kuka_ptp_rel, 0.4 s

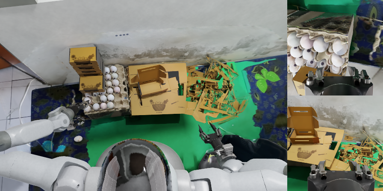R joints -81 -31 -27 137 72 43 25, 296 -329 382, 77 23 -60, 29 -96 0, 60. L joints 108 12 -25 -114 59 12 15, 406 379 266, 60 -11 -79, -21 94 -29, 61. Camera 72 -9 1478, 32 2 -95, 8 -100 1

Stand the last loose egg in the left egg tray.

R: GRIP(61.1)
L: PTP_REL {A1 -16.71, A2 4.08, A3 30.97, A4 -0.71, A5 -17.73, A6 13.40, A7 -27.00}
L: GRIP(61.1)
